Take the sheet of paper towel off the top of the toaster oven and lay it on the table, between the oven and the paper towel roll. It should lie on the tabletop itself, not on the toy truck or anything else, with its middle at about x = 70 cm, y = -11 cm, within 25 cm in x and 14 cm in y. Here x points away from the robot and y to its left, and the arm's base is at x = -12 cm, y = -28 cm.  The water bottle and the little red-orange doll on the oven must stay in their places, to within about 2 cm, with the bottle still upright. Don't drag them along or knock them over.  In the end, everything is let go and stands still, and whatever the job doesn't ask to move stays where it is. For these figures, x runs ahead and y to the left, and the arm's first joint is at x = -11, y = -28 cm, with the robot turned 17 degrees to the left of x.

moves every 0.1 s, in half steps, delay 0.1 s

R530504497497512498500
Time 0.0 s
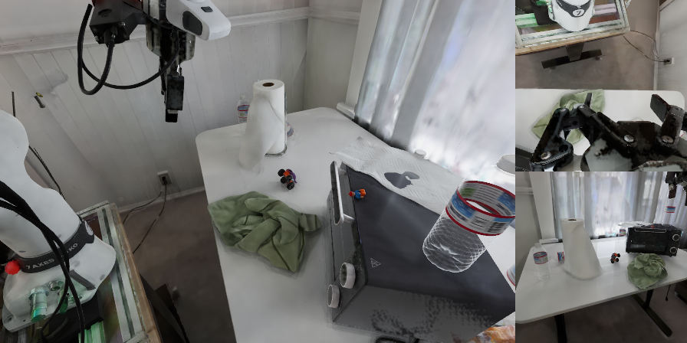C538 R454549368461591515470472591087e372468311

R560508494493524496500
R562508493493524496500
R579508489490526497500
R593508488489526496500
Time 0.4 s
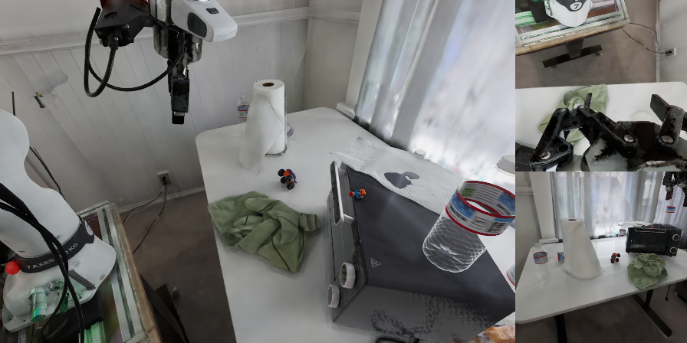C538 R459551367465592517477474594087e373467312

R608508487489528496500
R586504488490522497500
R589506488489522498500
R594506486489524496500
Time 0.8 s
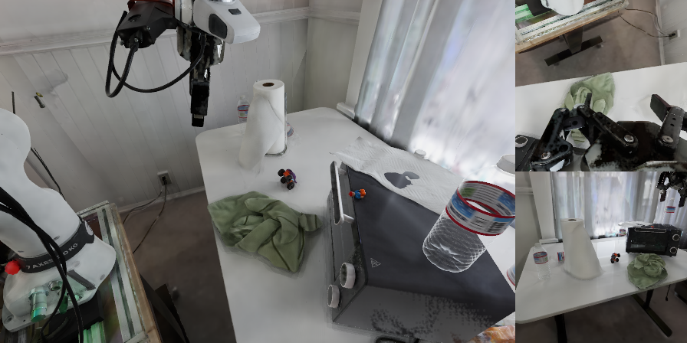C538 R470552366469593518488477597087e380466316

R607506485487528495500
R583504486489520496500
R585504486489522498500
R593506485488524497500
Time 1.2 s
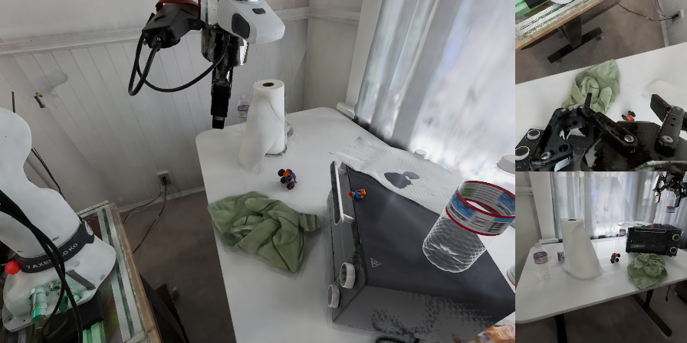C538 R481554365473594518498481598087e387465320

R607506485487528495500
R585504486490520497500
R587506487489520498500
R594508486488524497500
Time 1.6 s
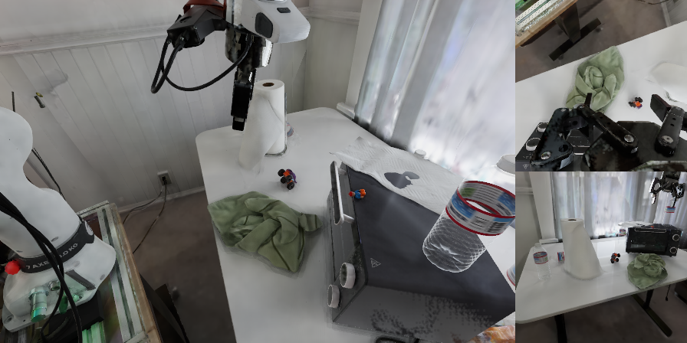C538 R493555364477596518510484598087e395464324

R607508485487528495500
R587506487489522496500
R588508485490522497500
R595506485489524496500
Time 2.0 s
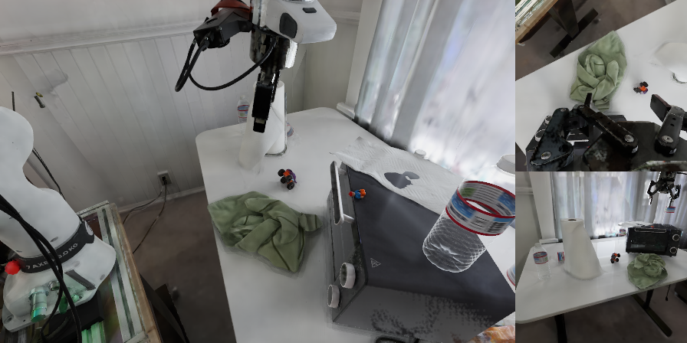C538 R504557363481597517520487597087e403465327

R608506483489528496500
R585504486490520497500
R589508488490522497500
R595510489489524496500
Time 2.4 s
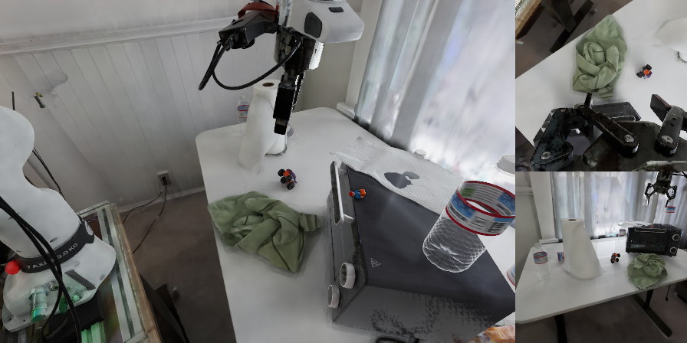C538 R514558361484598516530490595087e409467330

R607510489489528496500
R585508490490520497500
R590512493490522497500
R596516495489524496500
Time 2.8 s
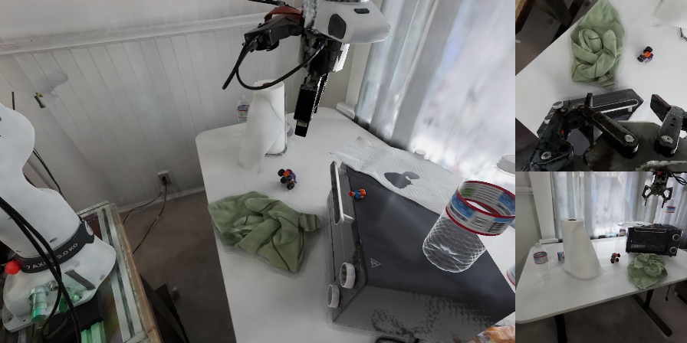C538 R525560360488598514540492592087e417469333

R607516496489528496500
R586512496490522497500
R590518498490522497500
R596522503489524496500
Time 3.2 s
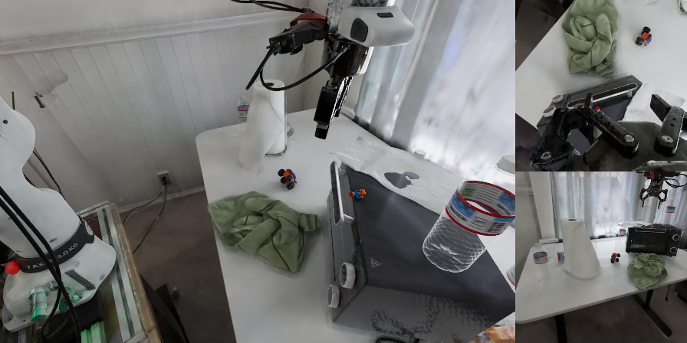C538 R536563360491599511549495587087e426473337

R606524505490528494500
R586520505491522495500
R588524508491522495500
R587524510491524495500
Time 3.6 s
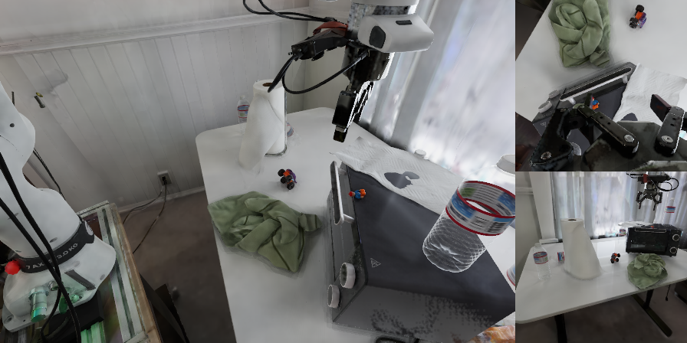C538 R546566361494599508558497581087e434478340

R589524511491524495500
R584522511491522495500
R575520510493520496500
R565516508493518496500
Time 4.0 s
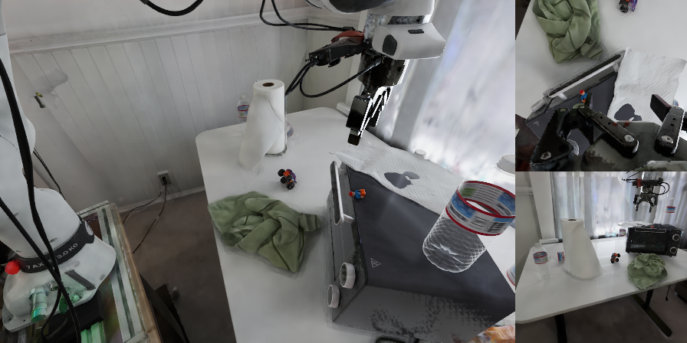C538 R556570363497600505566498575087e441484343

R556512508493518496500
R547506507495516497500
R541504506495514497500
R535502504495512497500
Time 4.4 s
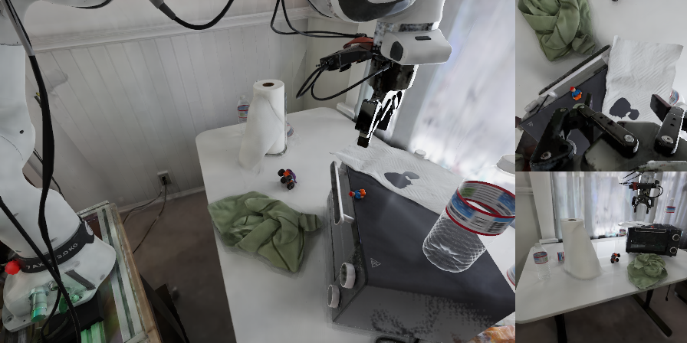C538 R562573364499600503572498569087e446489345

R533502503496512500500
R530502504496510500500
R526502504496508500500
R520500502496506500500
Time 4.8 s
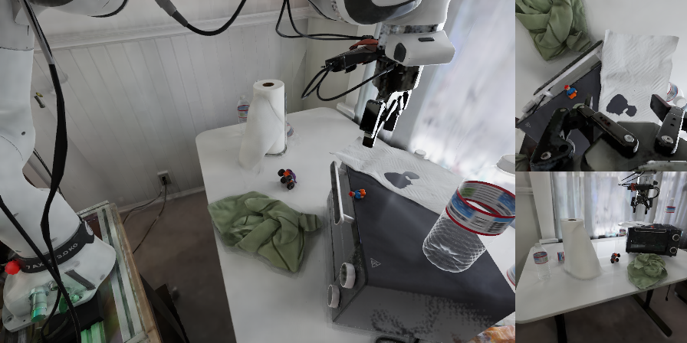C538 R565574365500600502574498567087e448491346

R513498501497506501500
R512496500
R509494501
R507494500
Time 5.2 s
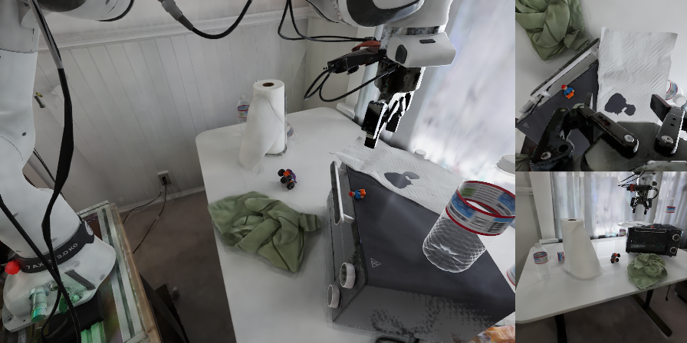C538 R567574365501600502575498566087e449492346

R506496501
R503498502
hold
hold
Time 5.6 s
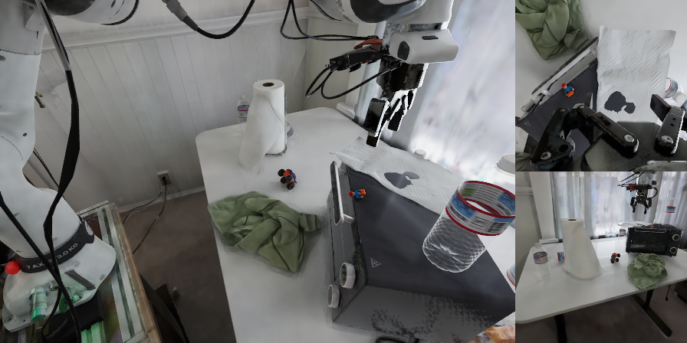C538 R567574365500600500576499565087e450494347

hold
hold
hold
hold
hold
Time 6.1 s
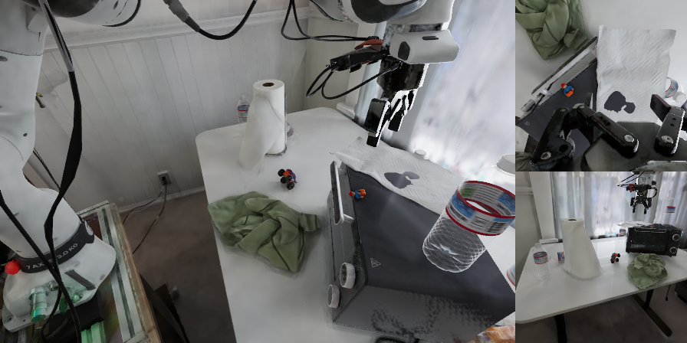C538 R568574365500600500576500564087e450494347

R516514500
R532530501
R556548500
R573564499
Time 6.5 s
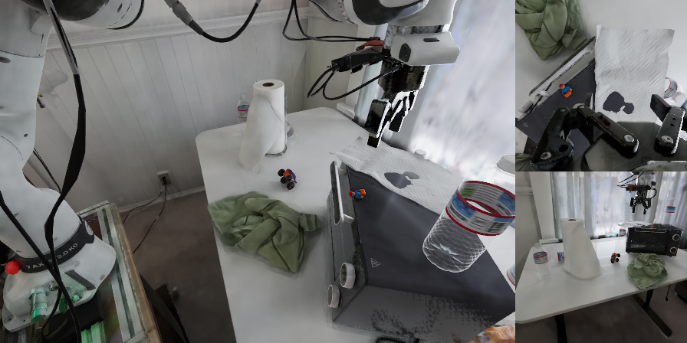C538 R569575365500600501577499564087e452496347

R562554497
R559560498
R551558500
R543546502
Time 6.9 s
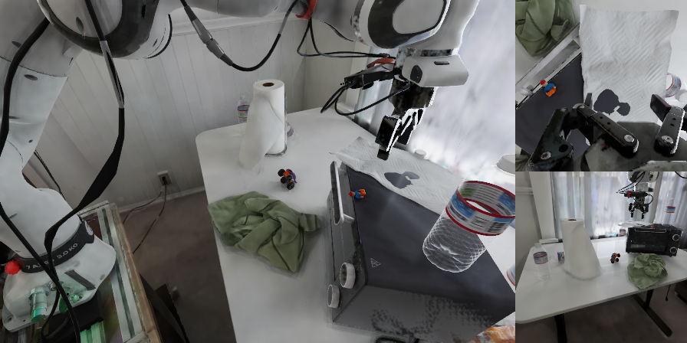C538 R576584365500600500577500564087e458507348

R534544502
R525540501
R518534501
R516526500
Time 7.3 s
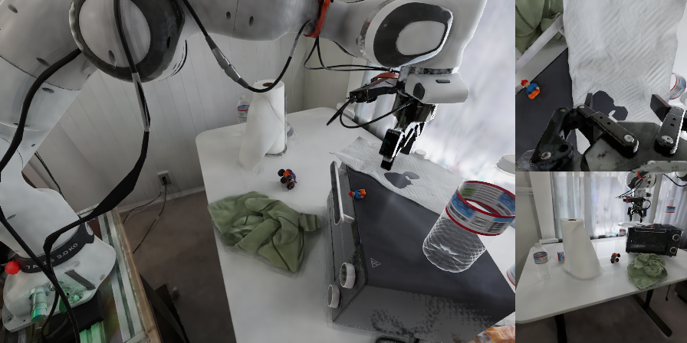C538 R579592365499600499577501564087e462514348

R516522500
R516518500505498496500
R514520499505498496500
R514520499505498496500
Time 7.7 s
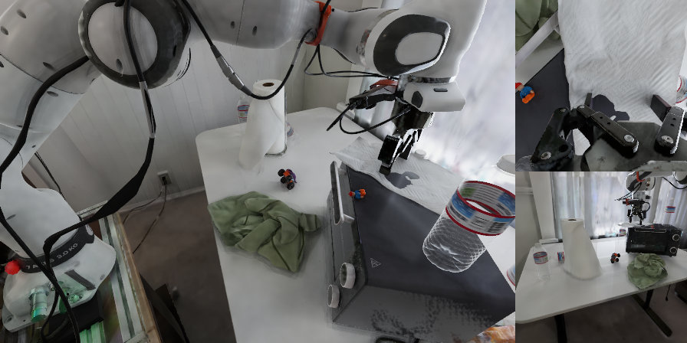C538 R579595365498600499577502564087e463516349

R514516499505498496500
R513520501505498496500
R512524500505498496500
R512522500505498496500
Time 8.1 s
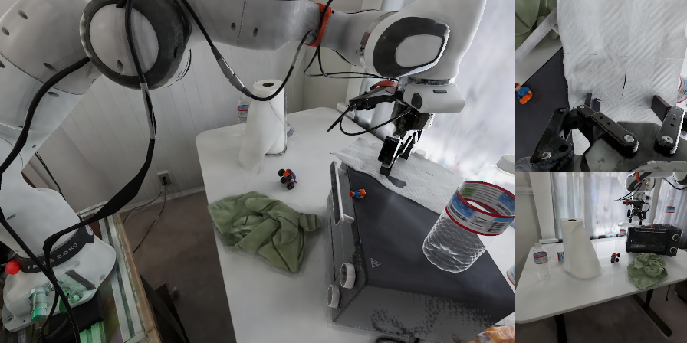C538 R580595365499600499577502564087e463516349

R510522499
R510522499
R508522498
R508522498
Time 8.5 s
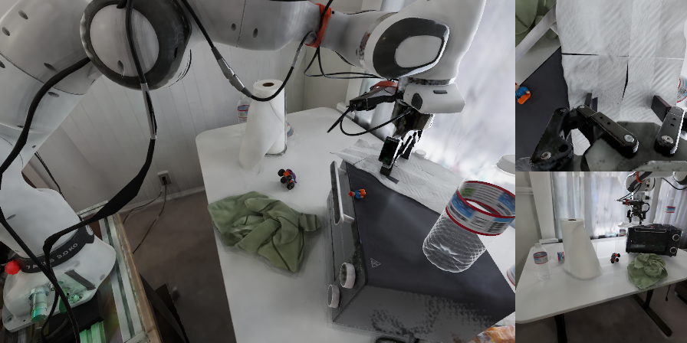C538 R580595365499600499577501564087e463517349

R508522498
R505520496
R502520497
R500520496
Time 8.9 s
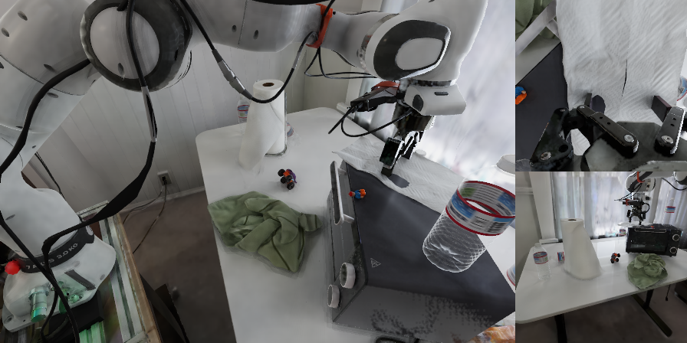C538 R581596366500600500577499564088e463517348

R500520496
R500520496
R500520496
R500520496
R500520496
R500520496
R500520496
R500520496
R500508496500496500483
R500496496500496500483
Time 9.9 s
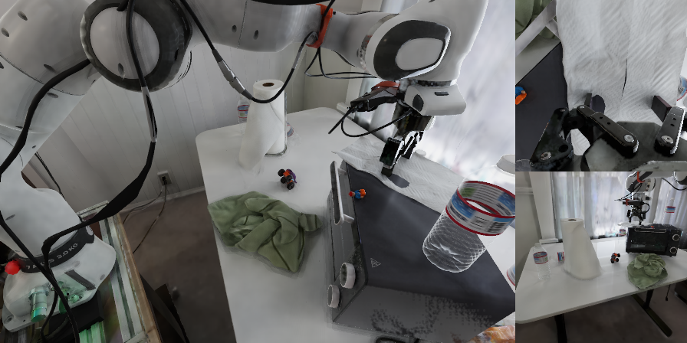C538 R581596366500600501577499564087e463517348

R500492496500496500466
R498496496501496503476
R495498497501496503467
R494500499501496503476
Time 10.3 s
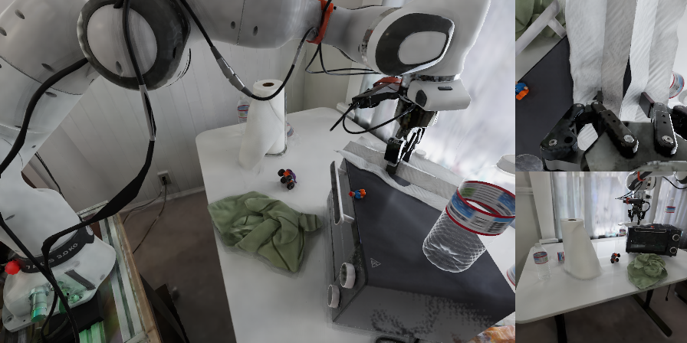C538 R582593365501600501577498564055e463516348

R493504500500496504467
R491506499500498504476
R494506499500498504467
R496508500499498502477
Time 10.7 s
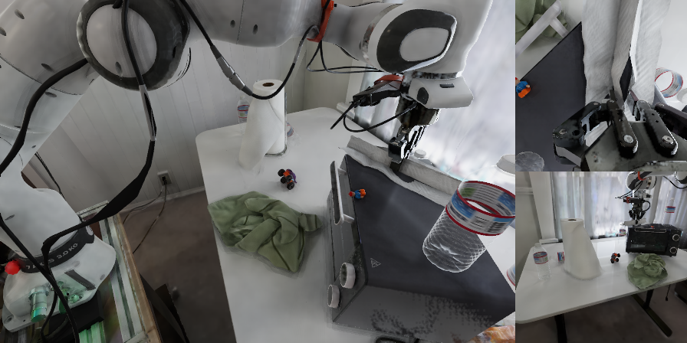C538 R582592365501600501577498564019e463516347

R495508501499496502485
R495508501499496502493
R495508501499496502493
R495508501499498502493
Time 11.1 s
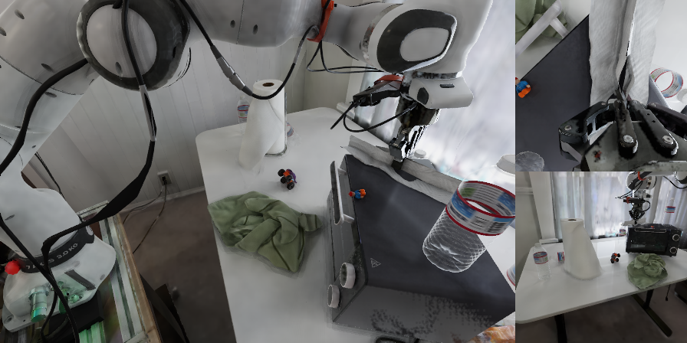C538 R582592365501600501577499564007e463516347

R496508500
R496506500
R496506500
R496506500
R496496500
R496486500
R495464501
R493442500
R486410503
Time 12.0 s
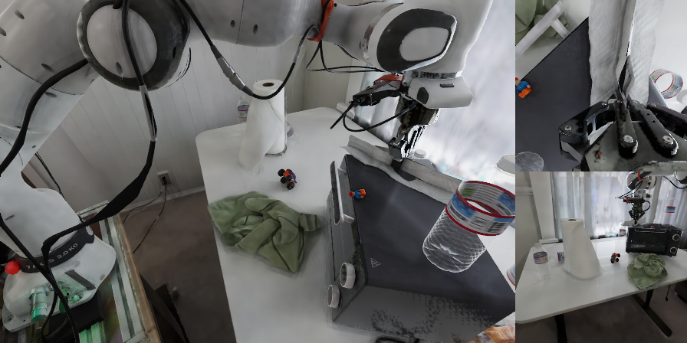C538 R581592366500600501576499565007e463516347

R481380505
R483394501
R485416498
R490444494
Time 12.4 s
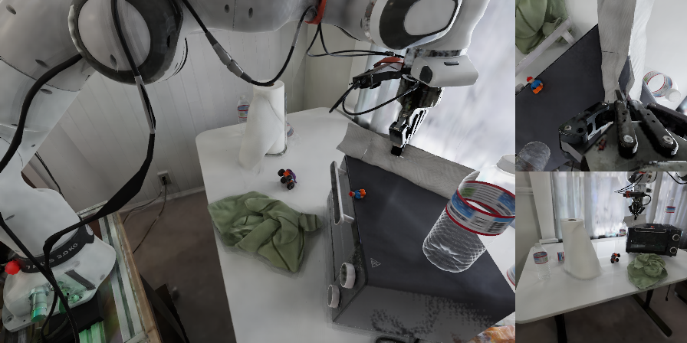C538 R580582367500600502576499565007e462514347

R492464490
R493472491
R493474491
R494476494
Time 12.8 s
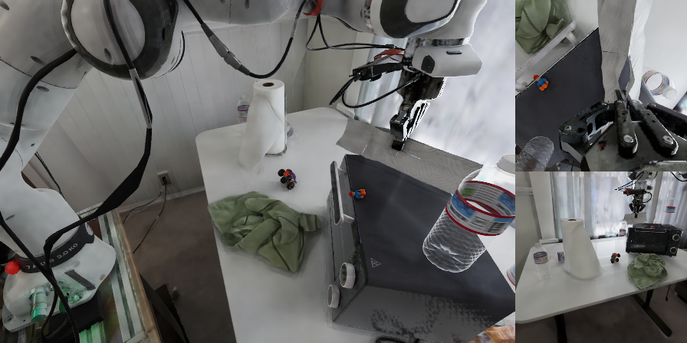C538 R579579367500600502575499566007e462512347

R495484497
R497494498
hold
R498506499
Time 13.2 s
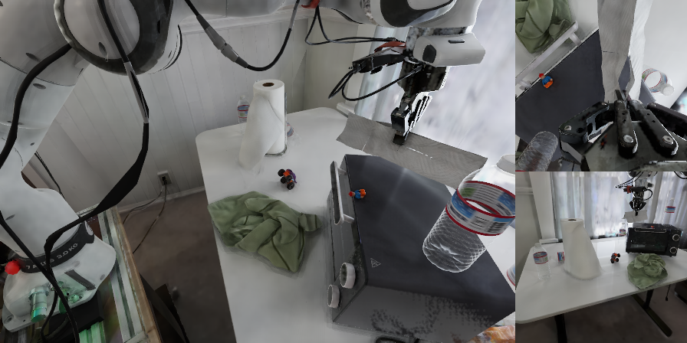C538 R579576367501600501576499565007e461511347

R499506497
R501504498
hold
hold
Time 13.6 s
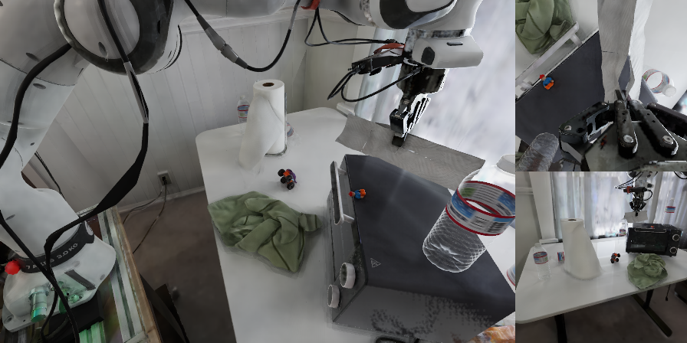C538 R578577366500600501576500565007e461510347

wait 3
R491494527
R479488555
R467484578
R460484590
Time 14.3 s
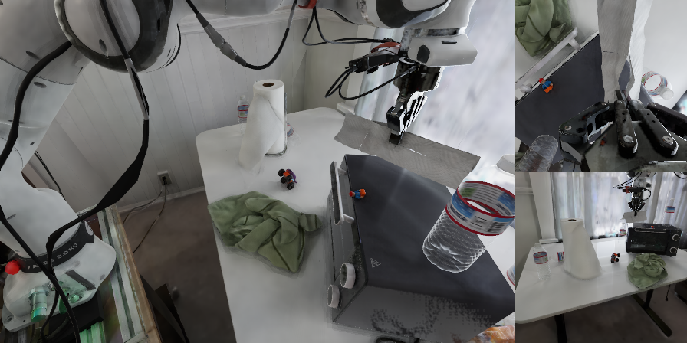C538 R577576370500600501576500565007e460510349

R458484589
R471490557
R471494553
R470498554
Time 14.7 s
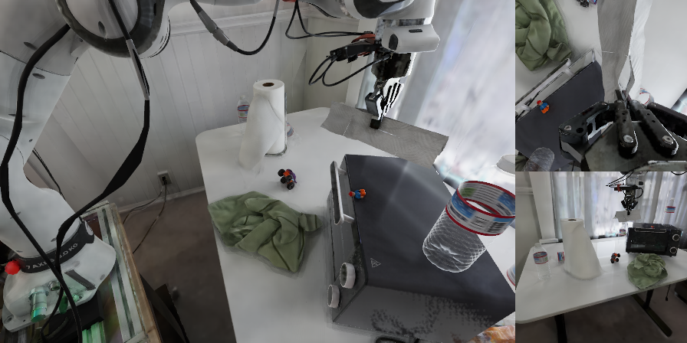C538 R572574384500600500576500565007e456506354

R466498568
R472498558
R468498565
R468498569
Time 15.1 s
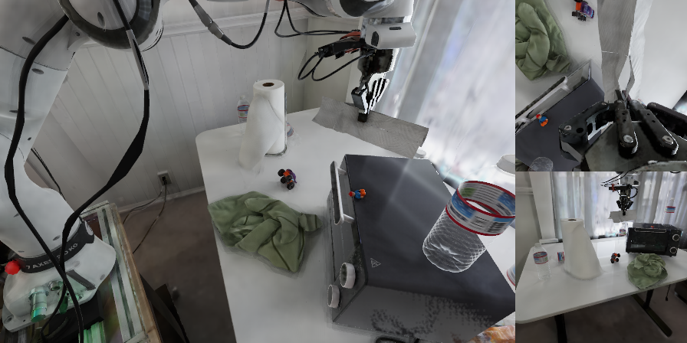C538 R566574395500600500576500565007e453504358

R466498577
R473498561
R471506564
R472514567
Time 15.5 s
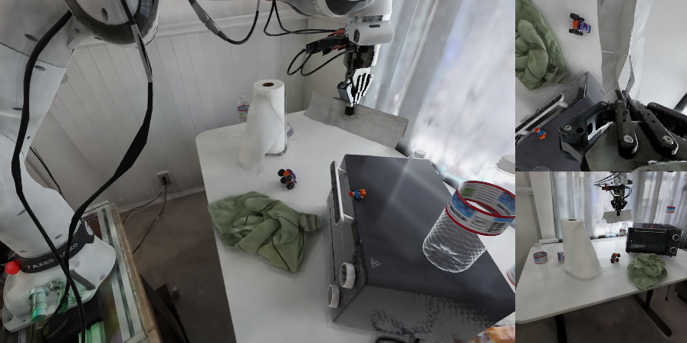C538 R562574405500600500576500565007e451503361

R468520577
R475516562
R480538553
R487558546
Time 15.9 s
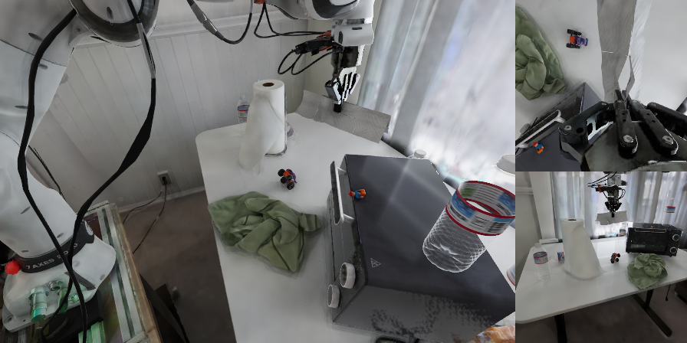C538 R557576415500600500576500565007e449504365

R491580543
R494568534
R500576528
R504582521
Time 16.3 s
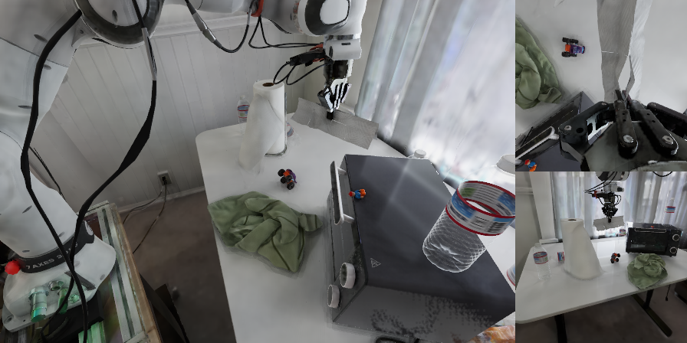C538 R554585420500600499576500565007e449505367

R505592519
R504576516
R505580519
R504584521
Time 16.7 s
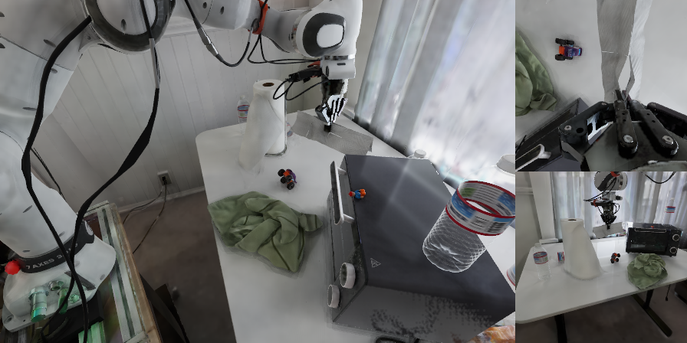C538 R554597421500600499576501565007e449508369

R505594524
R504578521
R506582522
R505584524506502501494
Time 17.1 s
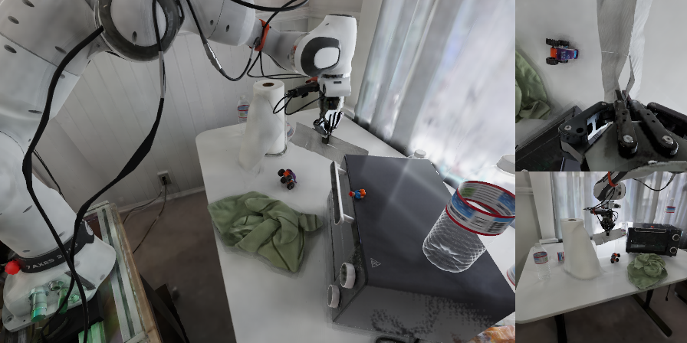C538 R554608422500600498576501565006e451512371

R505594526506502501494
R506578525506504501494
R509582528507504500494
R511584532507502500494
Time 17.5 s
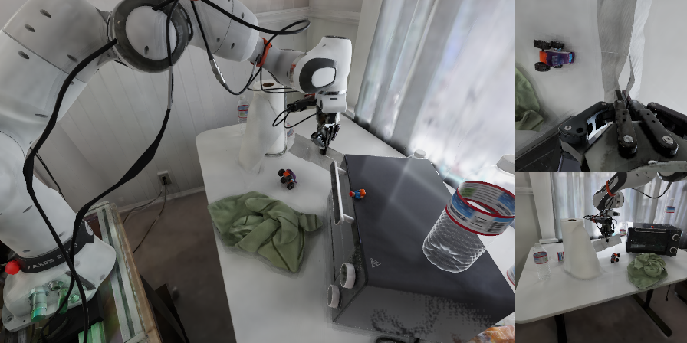C538 R553620422500600497576502565006e452517372

R513584536509502501494
R513572536509502501494
R518564536509502501494
R521556536509502501494
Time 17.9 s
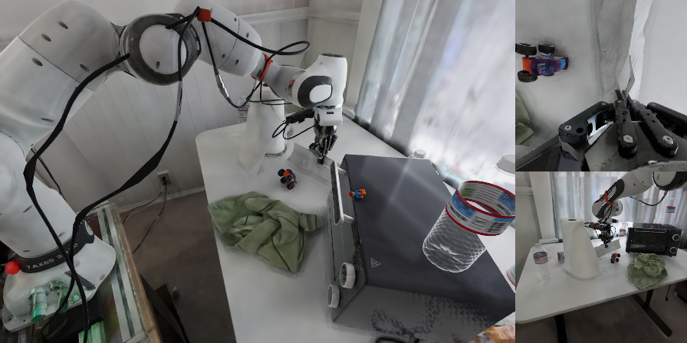C538 R552631423500600497576502565006e454523374

R522548537509502501494
R522544534509504501494
R520540533511504502494
R517530526511504502494
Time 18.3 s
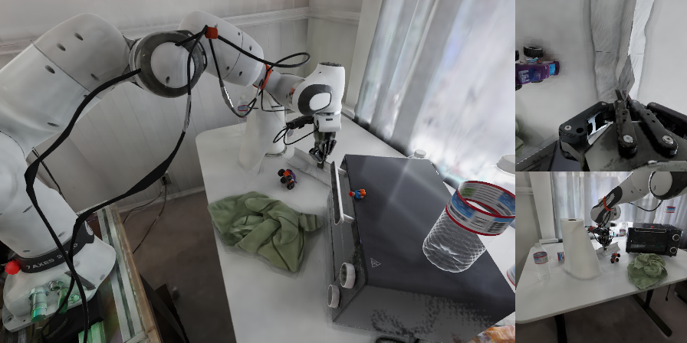C538 R553636426501600496576502565006e455529375

R516528524511502502494
R513526522511502502494
R513528522511502502494
R513530522511504502494
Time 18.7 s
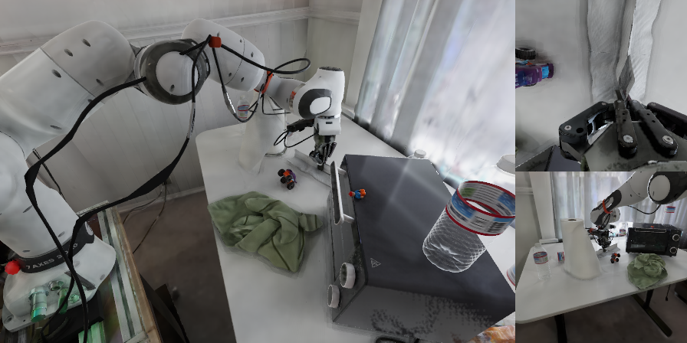C538 R554639426501600496576502565006e455532375

R513526522511504502494
R513522522511504502494
R513516522511502502494
R514512520511502502494
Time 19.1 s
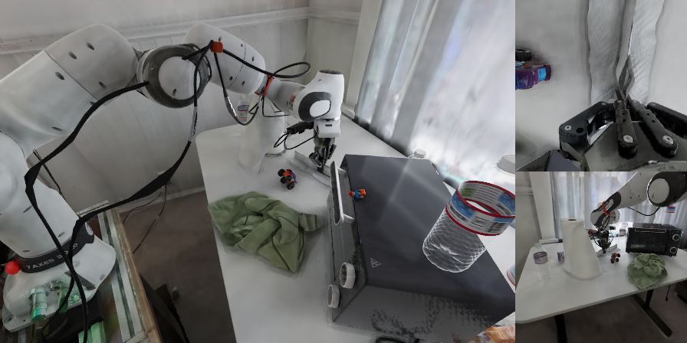C538 R554641426501600496576502565006e456534375

R512512519511502502494
R510512518511502502494
R511508516509502501494
R510506515506500501494
